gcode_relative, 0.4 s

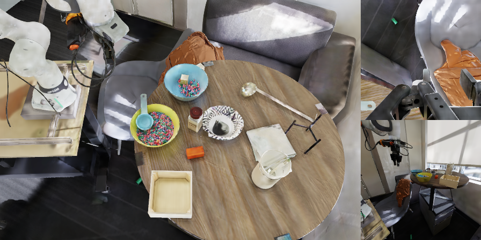R 357 -120 174, -5 16 -99, -10 98 17, 44. Camera 584 -793 840, 2 51 -86, 100 -3 0

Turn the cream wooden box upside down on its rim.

G91 G1 X20.5 Y-42.1 Z-6.5 A-0.9 B-2.1 C-1.0 S44.6
